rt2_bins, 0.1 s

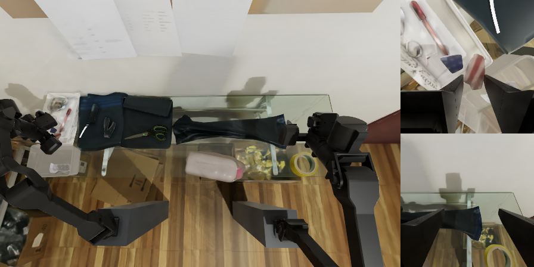R 350 -349 285, 77 1 -64, 0 -100 -1, 85. L 357 619 90, 5 8 -100, -64 -76 -9, 27. Camera 135 -37 861, 30 2 -95, 0 -100 -2

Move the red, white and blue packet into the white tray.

0 128 128 128 128 128 128 3 134 129 127 131 129 110 255
